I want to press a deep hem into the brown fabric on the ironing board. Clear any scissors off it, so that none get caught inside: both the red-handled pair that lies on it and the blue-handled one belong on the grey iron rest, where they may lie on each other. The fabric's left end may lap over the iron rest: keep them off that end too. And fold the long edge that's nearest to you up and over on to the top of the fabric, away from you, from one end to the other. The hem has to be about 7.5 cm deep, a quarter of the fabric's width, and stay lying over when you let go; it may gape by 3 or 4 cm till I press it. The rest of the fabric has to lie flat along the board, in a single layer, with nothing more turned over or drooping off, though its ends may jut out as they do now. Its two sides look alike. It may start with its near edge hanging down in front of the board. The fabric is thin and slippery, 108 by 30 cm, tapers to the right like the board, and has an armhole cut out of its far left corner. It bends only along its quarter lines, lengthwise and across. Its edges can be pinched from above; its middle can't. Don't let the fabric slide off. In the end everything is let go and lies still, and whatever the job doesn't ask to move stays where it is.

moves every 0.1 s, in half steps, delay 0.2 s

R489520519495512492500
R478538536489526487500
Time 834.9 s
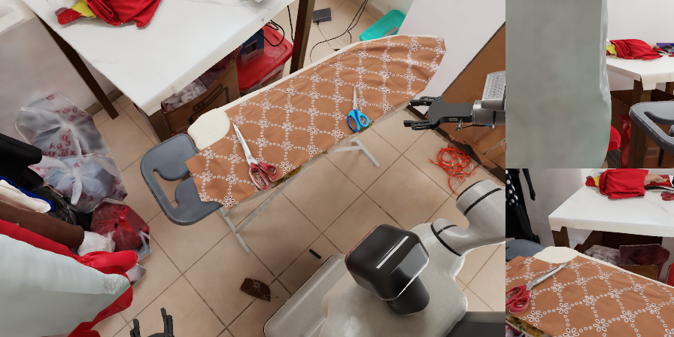C568 R602705371424556533541503591062e662698310 L435737248466527590593498536062e510722196

R473544545491530483500
R474544547491528483500
R474544547491528483500
R474542547491528483500
R474542543491528483500
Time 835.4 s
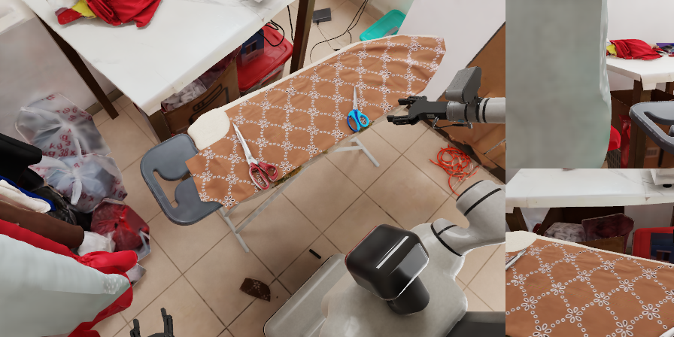C568 R596715380440568542562505579062e661698315 L435737248466527590593498536062e510722196

R473542542492528481500
R474542536494528482500
R477540530497528486500
R481534524503528495500
R482528517508530502500
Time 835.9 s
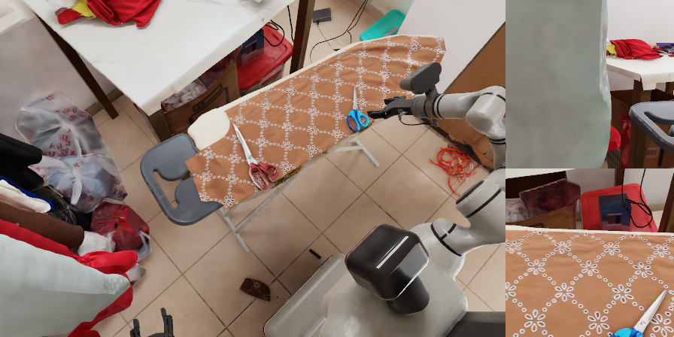C568 R590728390464580549582501558062e654697328 L435737248466527590593498536062e510722196

R485530510510534506492
R485532510511534504492
R486534508511532504491
R486532508510534506495
R486530503509532505494
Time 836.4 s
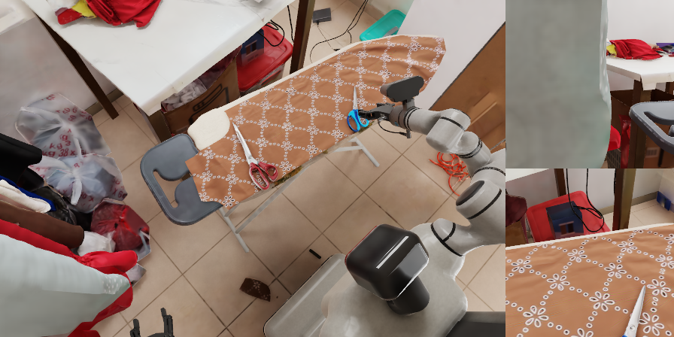C568 R587737394480575563595499531055e644705331 L435737248466527590593498536062e510722196

R486526503507526504500
R490522501507520504500e481508505
R493512500503510502500e503488514
R497506505504508500500
R497508505504510500500
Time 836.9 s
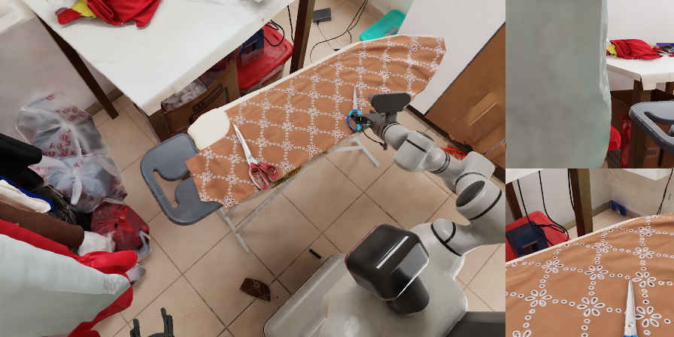C568 R585744395493570571600502507049e634713329 L435737248466527590593498536062e510722196

R496510500502510501500
R500504504504508500500
R498506503504508500500e501464538
R499506506503508499500
R499504506503508499500
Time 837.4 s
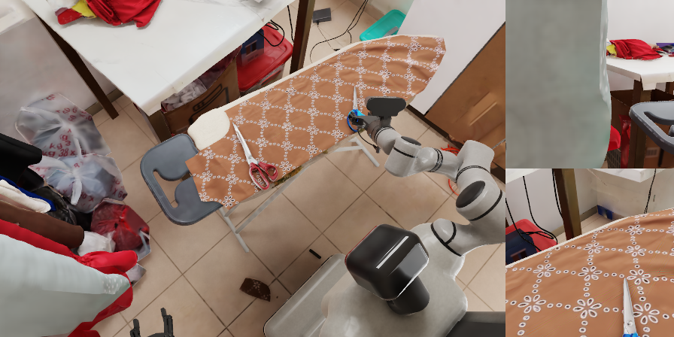C568 R584746395498569573600504498049e634708335 L435737248466527590593498536062e510722196

Re493484519
Re499486513
R501496503
hold
hold
